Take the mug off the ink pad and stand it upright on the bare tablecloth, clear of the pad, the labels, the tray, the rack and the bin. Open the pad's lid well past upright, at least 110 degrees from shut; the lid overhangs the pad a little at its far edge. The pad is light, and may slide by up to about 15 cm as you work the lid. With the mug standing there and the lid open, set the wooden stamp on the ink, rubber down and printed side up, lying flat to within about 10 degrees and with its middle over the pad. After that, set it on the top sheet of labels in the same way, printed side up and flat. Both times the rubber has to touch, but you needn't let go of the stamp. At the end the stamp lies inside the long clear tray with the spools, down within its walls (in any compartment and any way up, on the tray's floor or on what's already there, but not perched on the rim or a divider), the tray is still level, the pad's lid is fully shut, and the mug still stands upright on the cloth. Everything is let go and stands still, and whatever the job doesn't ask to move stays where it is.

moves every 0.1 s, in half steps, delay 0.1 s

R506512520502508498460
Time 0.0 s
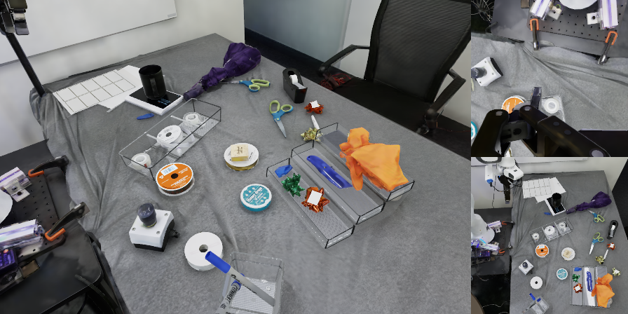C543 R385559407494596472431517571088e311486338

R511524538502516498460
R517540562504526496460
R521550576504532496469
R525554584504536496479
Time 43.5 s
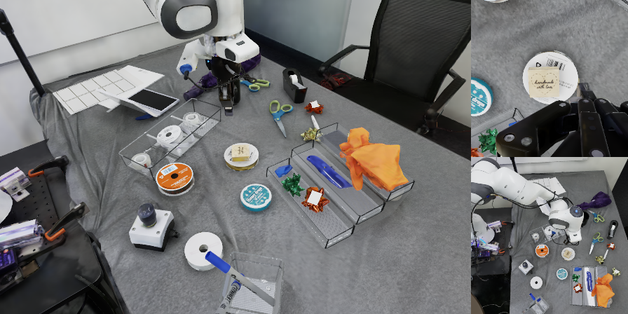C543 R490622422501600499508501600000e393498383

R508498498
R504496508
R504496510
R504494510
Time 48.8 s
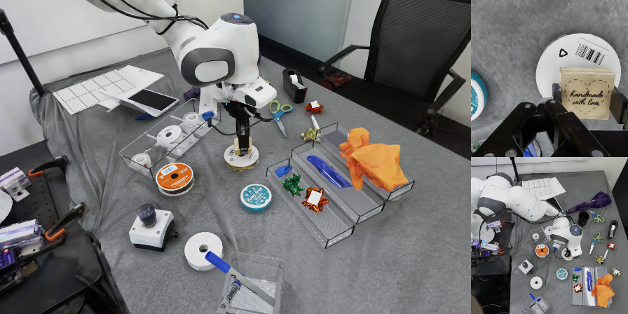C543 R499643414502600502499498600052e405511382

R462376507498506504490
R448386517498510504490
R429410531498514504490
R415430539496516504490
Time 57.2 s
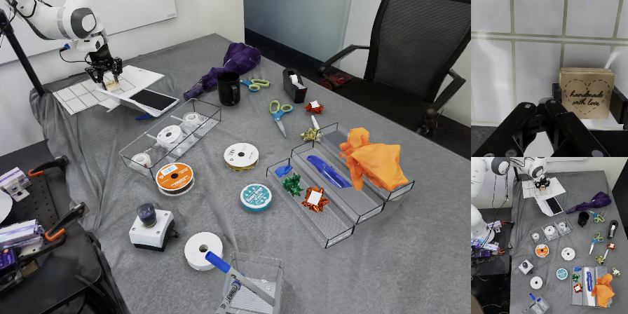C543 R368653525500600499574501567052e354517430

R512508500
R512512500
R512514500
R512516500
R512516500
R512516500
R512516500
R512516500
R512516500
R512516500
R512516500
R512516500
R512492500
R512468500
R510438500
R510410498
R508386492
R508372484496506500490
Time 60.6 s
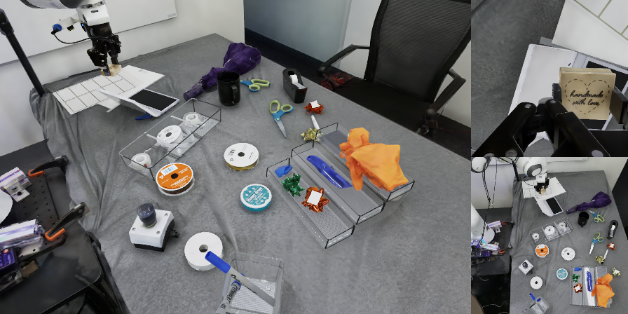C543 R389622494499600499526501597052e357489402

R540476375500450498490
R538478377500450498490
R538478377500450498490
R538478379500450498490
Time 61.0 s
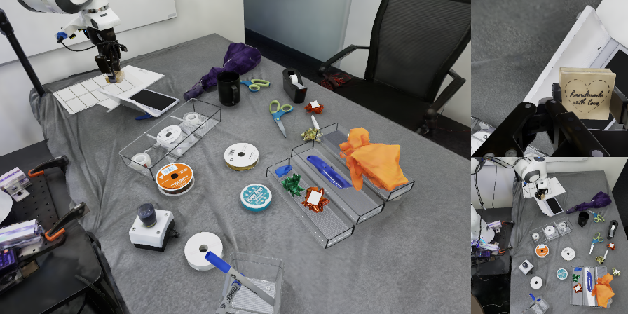C543 R396621480499600499501501600052e358485394

R538478379502450498490
R538480379502450498490
R538480379502452498490
R536480379500452498490
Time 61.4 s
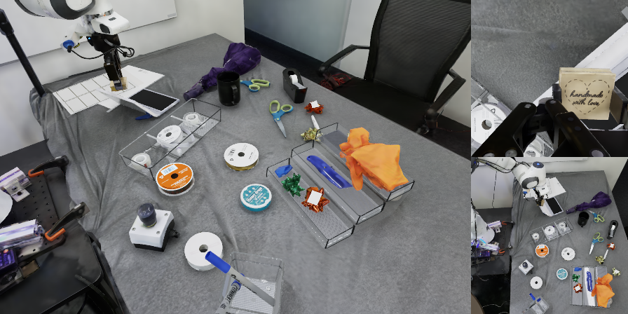C543 R403621467499600499476500597052e358482387

R534480381500452498490
R534482381500452498490
R534482383502454498490
R534482383502454498490
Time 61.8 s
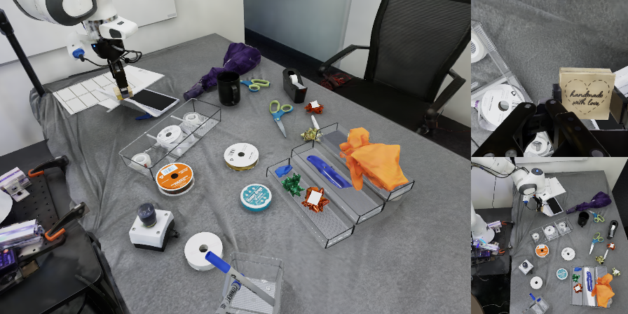C543 R410621454499600499454501589052e357480381

R534482383502454498490
R532484382500454498490
R530486384500456498490
R530486386500456498490
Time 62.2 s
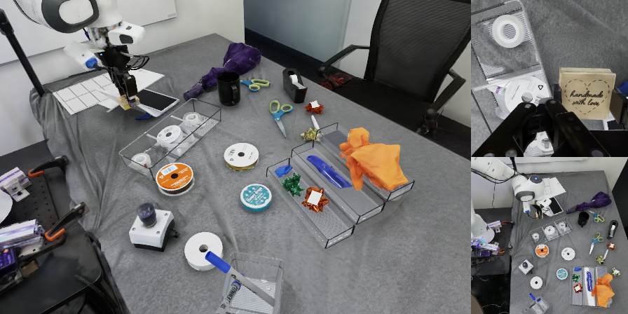C543 R417620440499600499435500576052e356479376

R530496388502460498490
R526502394502464498490
R513504416502474498490
R507512430500480498490
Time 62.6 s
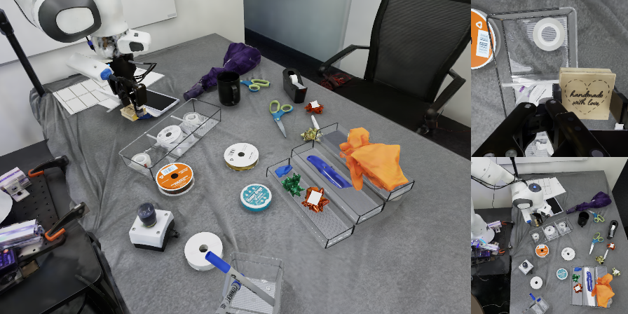C543 R424621427500600500422500563052e357478372

R501516442500484498490
R501518448500488498490
R503520450500490498490
R501516458500492498490
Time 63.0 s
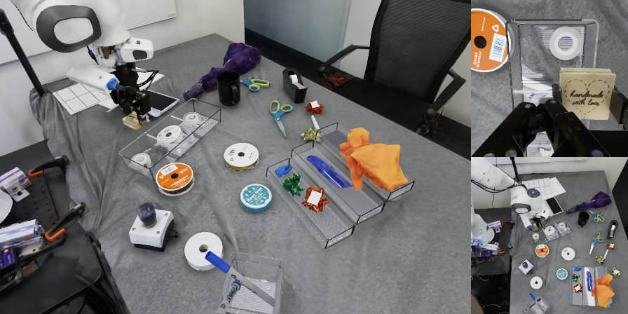C543 R426624421500600500418500557052e358478371

R499516462
R497516468
R495516468
R494516470
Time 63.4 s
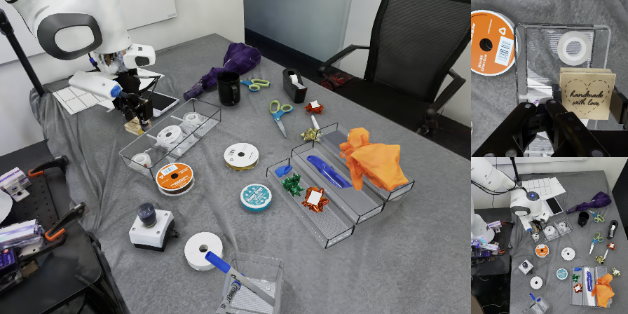C543 R427627419501600500417501556052e359479372

R496516470
R496516470
R494510474
R492504476
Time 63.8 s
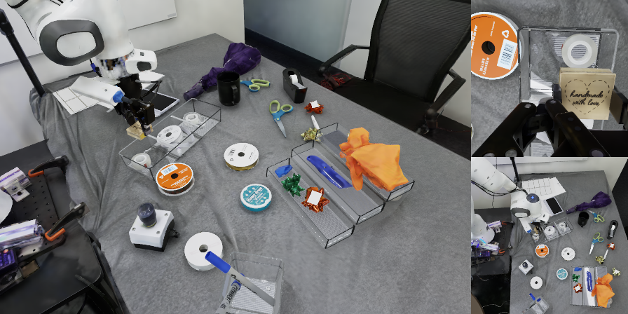C543 R428629417501600499416501555052e361479374

R490500480
R490498482
R490496482
R490496482
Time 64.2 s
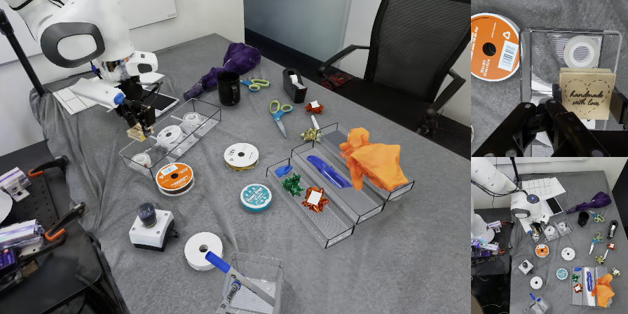C543 R428630417501600499416502555052e362480374

R490496484
R490494488
R492492494
R494490498
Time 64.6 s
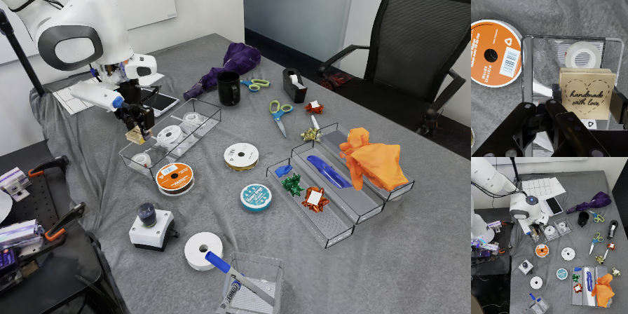C543 R427631414501600499416501555052e361479373

R496492502
R498496502
hold
hold
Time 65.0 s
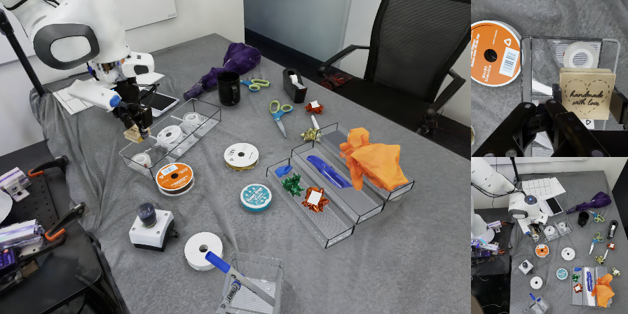C543 R427629414501600500416501555052e360479372

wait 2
R500526498
R500548496
R500562496
R502570496
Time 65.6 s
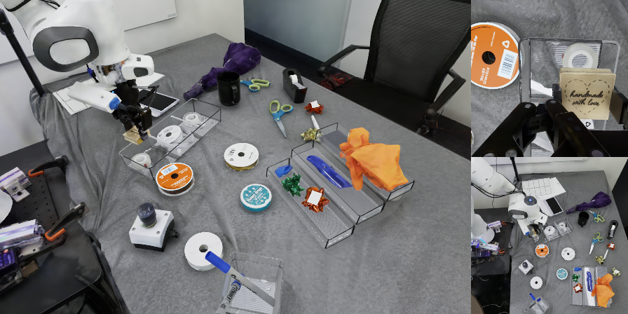C543 R426631414501600501417500555052e361480373

R504568500
R506564504
R508548506
R510542506
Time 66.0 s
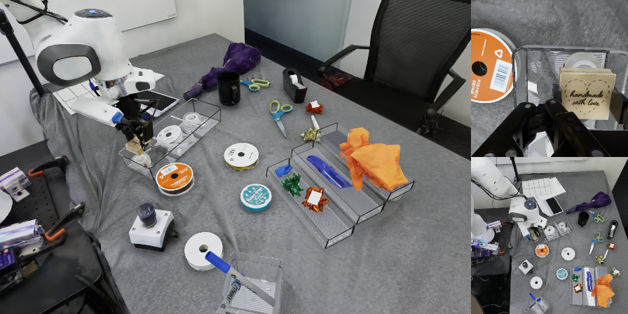C543 R425639413501600500417500555052e366482379

R514536508
R514534508
R514530510
R514530510
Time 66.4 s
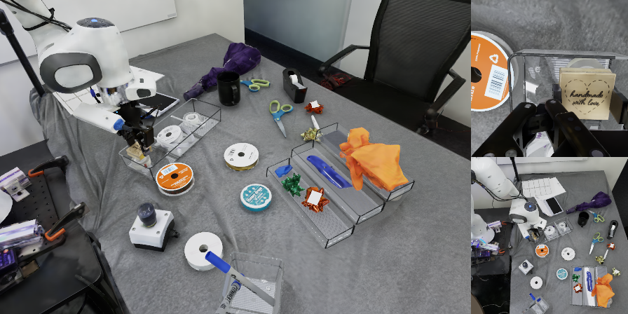C543 R425643412501600500417501555052e369484382

R514530510
R514528510
R514528510
R514526510
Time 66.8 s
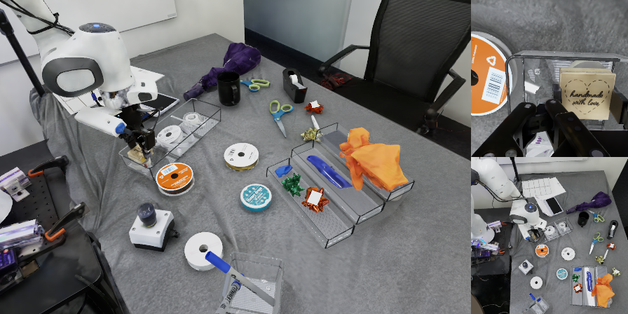C543 R425646412501600500417501555052e371485384

R512522510
R512518510
R512514510
R512512512
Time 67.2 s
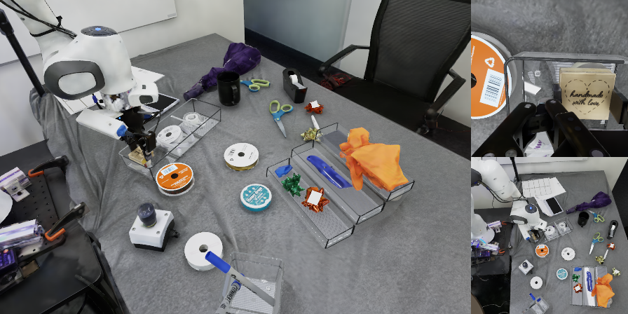C543 R425647412501600500417501555052e373486385

R512512512
R510512510
R506510506
R504506502
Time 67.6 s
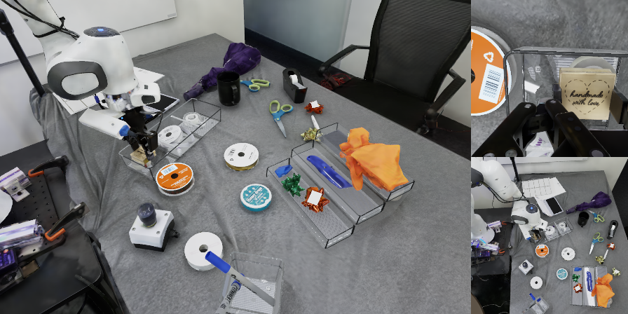C543 R427648413501600500416501555052e374487386

hold
hold
hold
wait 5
R498502498500500502514
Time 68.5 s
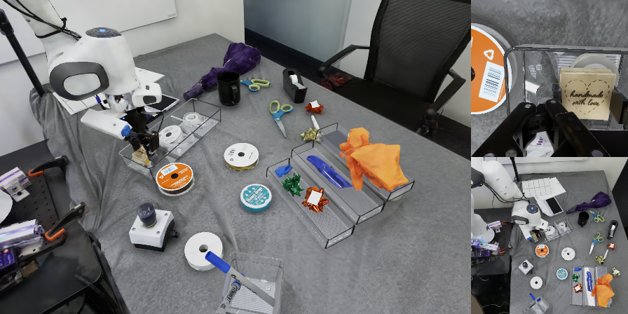C543 R427649414501600500416501555052e375488386

R498502498500500502510
R498502498500500502510
R498500500500500500505
R502496502
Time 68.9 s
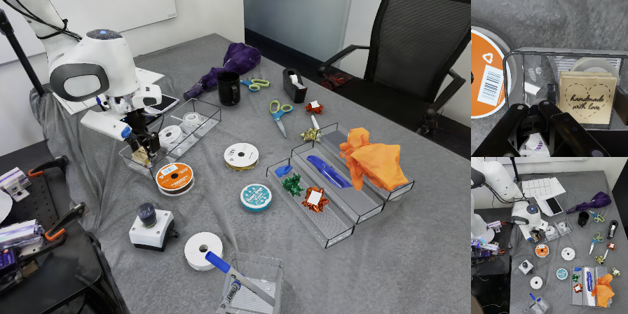C543 R427650413500600500416500555062e375488386

R502492504
R502492504
R500492502
R500492502
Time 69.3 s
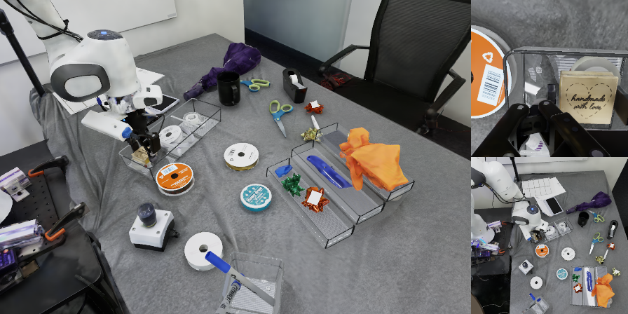C543 R427650413500600500416500555062e375488387

R498494500
R498494500
R498494500
R496494500
R496458498
R494420498
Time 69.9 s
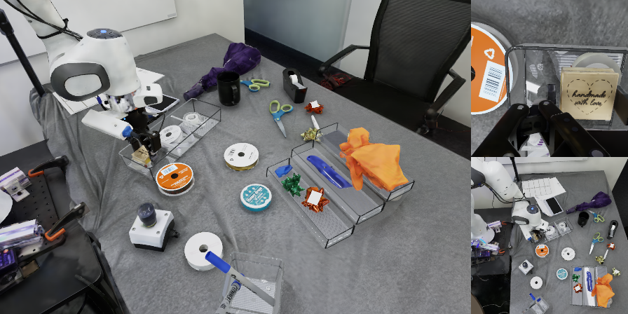C543 R428649414501600500416501555062e374487386

R484400504
R472392510
R448422527
R431454541
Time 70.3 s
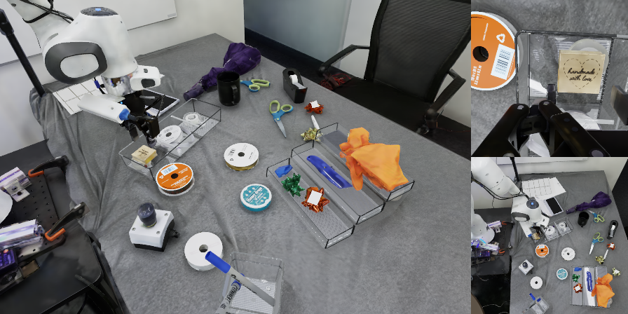C543 R428637417502600501416501554062e367482379

R421482551496504502500
R419500557494504504500
R421508559494504504500
R427508559494504502500
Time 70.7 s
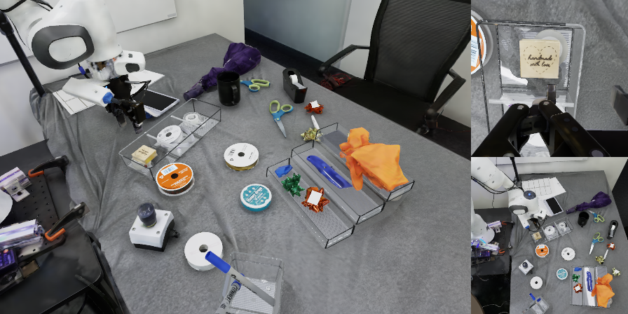C543 R418632426501600502416500554062e360480376

R429508559496506502500
R431508559496506500500
R431510557496506500500
R433510561494504500500
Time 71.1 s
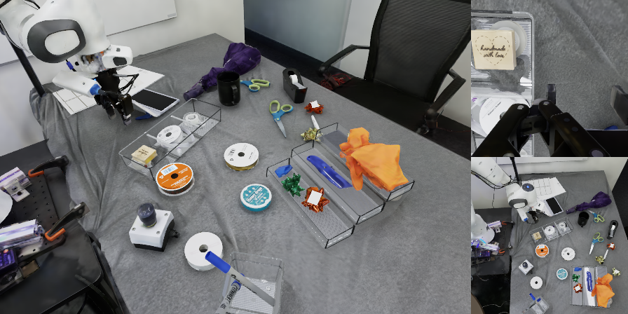C543 R407632436501600502416499555062e357480378

R433512563494504500500
R437512565494504500500
R445516567494504500500
R451518569494504500500
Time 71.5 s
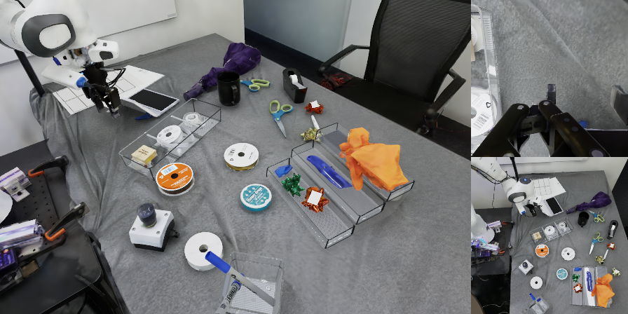C543 R396632446501600502417499555062e355480381

R465520569494504502500
R477522568494504502500
R491526568492504502500
R501528568492506502500
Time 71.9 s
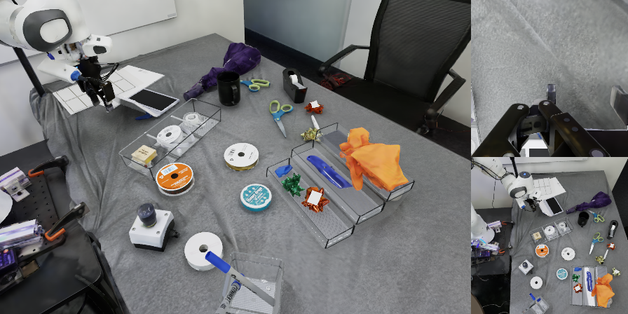C543 R389632457501600503417499556062e355481386

R511528568492504500500
R515530568492504500500
R521526564492504500500
R527524562492502500500
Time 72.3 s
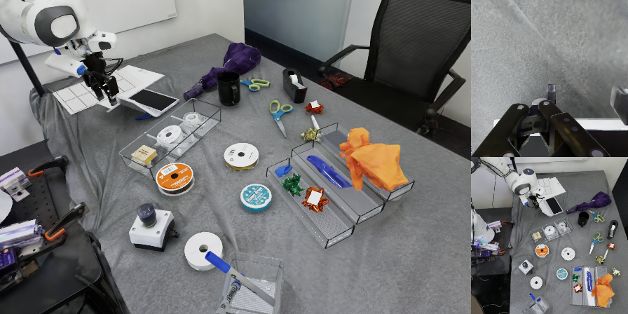C543 R390633465501600503417499556062e357484391

R531520559492502500500
R535518557492502500500
R539516555492502500500
R541516555492502500500
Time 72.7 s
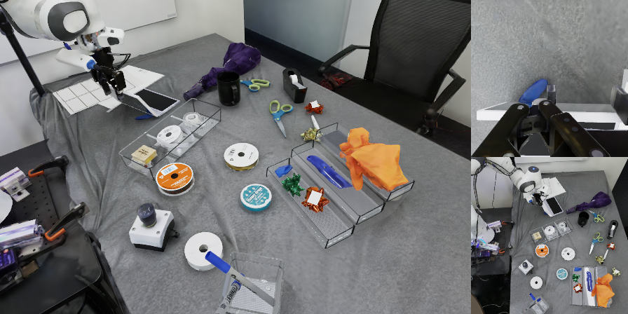C543 R394633473501600503417499556062e359486396

R543514553494502500500
R545514551494502500500
R547516551492502500500
R547520551492502500500
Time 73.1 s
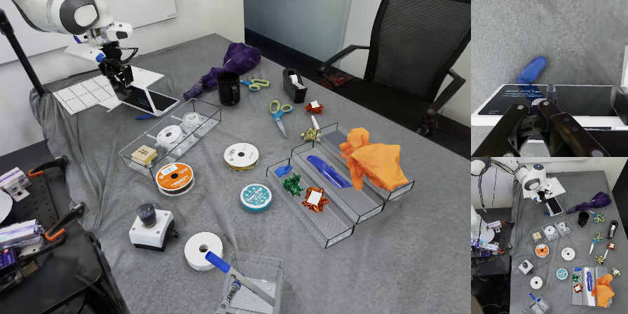C543 R398632481501600503418499557062e362489400

R547526551492500500500
R547532551492500500500
R545540549492500500500
R545544549492498500500
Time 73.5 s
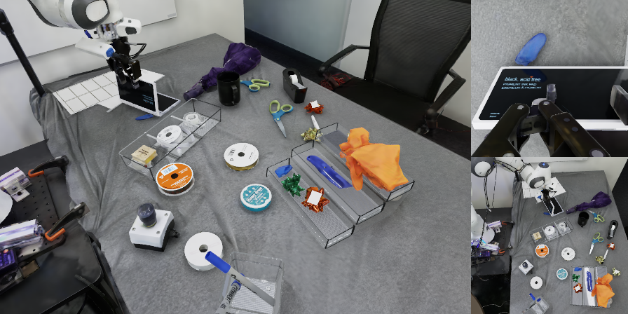C543 R403632488500600503418499558062e364493404

R545550545492498500500
R545556543492498500500
R543562541494498500500
R541566539494498498500
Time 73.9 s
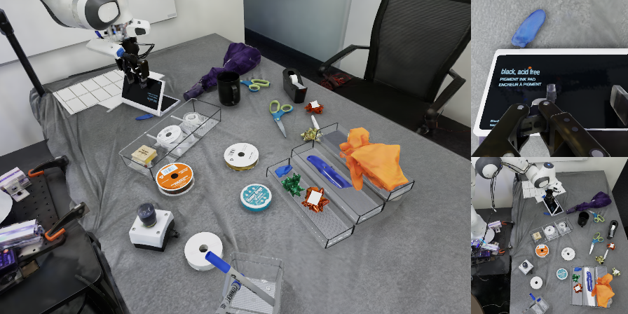C543 R408636495500600503419498558062e368498410

R537570535492498498500
R534572531492498498500
R528560522494498498500
R526558514494498498500
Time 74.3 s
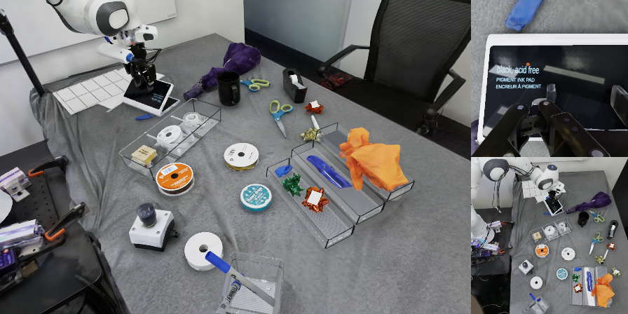C543 R411642500500600503419498558062e371504415

R524552510494498498500
R522546508494498498500
R522544506494498498500
R520544506494498498500
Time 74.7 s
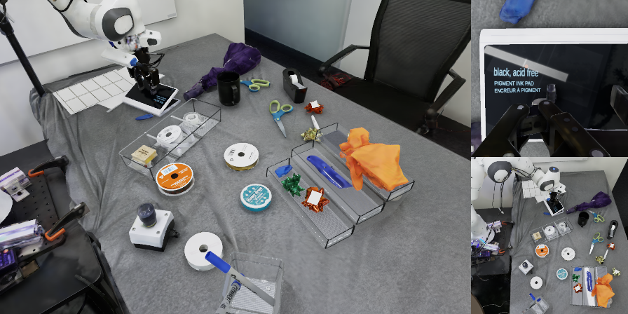C543 R412647501499600502419498558062e372508417

R518542504494498498500
R518542502496496498500
R518542502496496498500
R518542502496498496500
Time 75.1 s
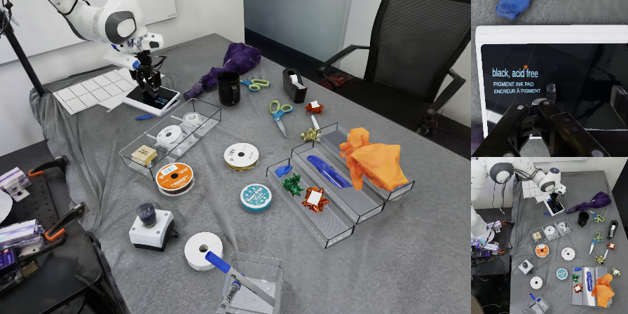C543 R412650502499600502419498558062e373510419

R516538502
R514534502
R514528502
R514526502
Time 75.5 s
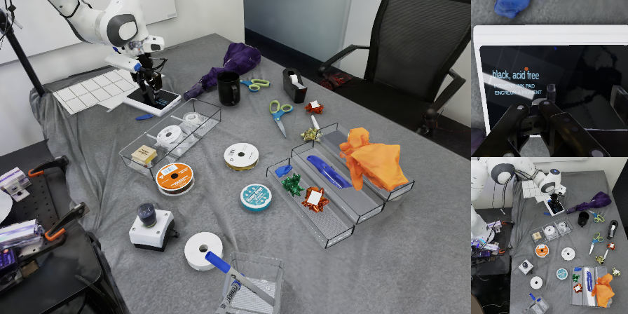C543 R413652502499600501419498558062e374512420

R514524500
R512522500
R508516500
R506516500
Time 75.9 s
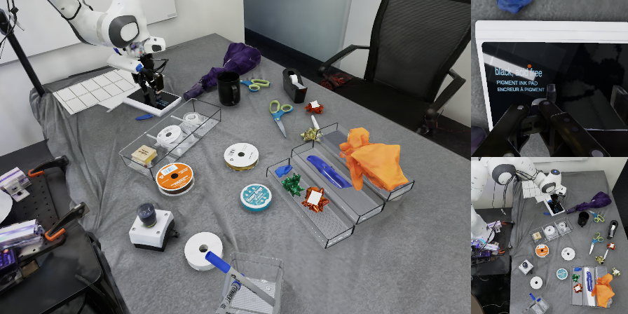C543 R414653502500600501418500557062e374513420

R504516498
R502516496
R502514496
R502514496
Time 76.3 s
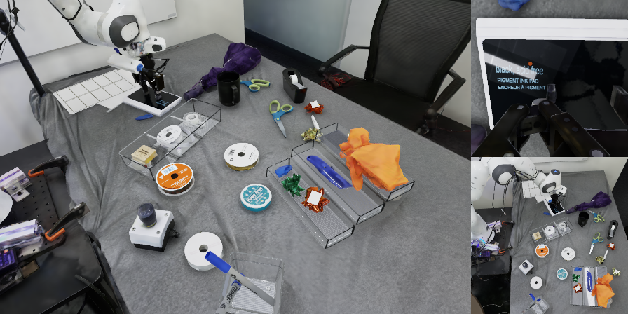C543 R414653503501600501418500557062e374513420

R500490496
R500466496
R500438496498500500526
R498410494498500500526
R494390490496500502524
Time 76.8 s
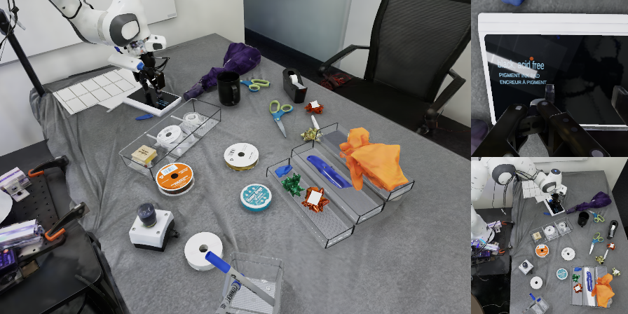C543 R415651504501600502418500557069e374512420

R492380486496500502514
R488404482496500502505
R486430480
R482460478
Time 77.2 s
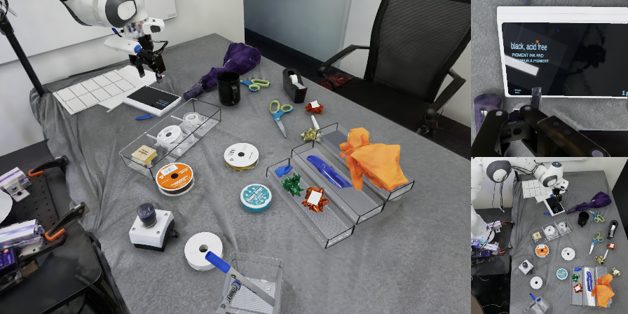C543 R417637505502600502418501557088e372506416

R482480476
R480486476
R482486476
R482486478
R482484478
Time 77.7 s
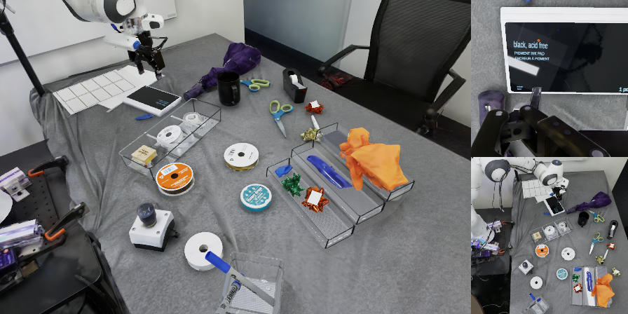C543 R417635505502600501418501557088e371505415

R484484482
R486484486
R490488492
R496494496
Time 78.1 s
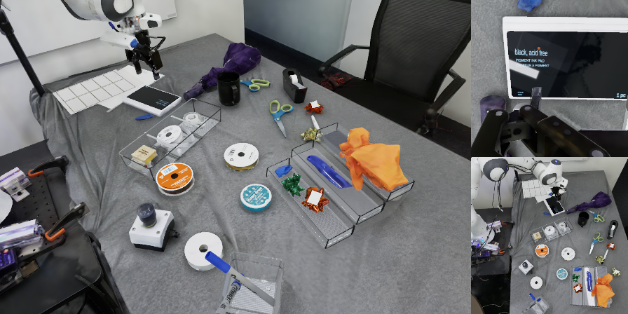C543 R415634503501600500418501557088e371503414

R498500498
R502504500
R502506502
R504504504
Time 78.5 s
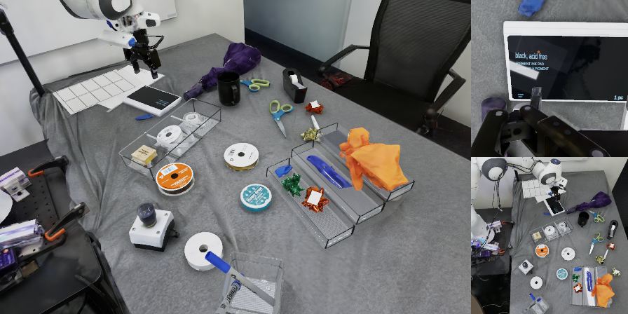C543 R414633502501600499418501557088e370502413

R504504506
R502504506
R502504506
R502504506
R502504506
R502504506
R502504506
R502504506
R502502506
R504502506
R504500506
R502500506
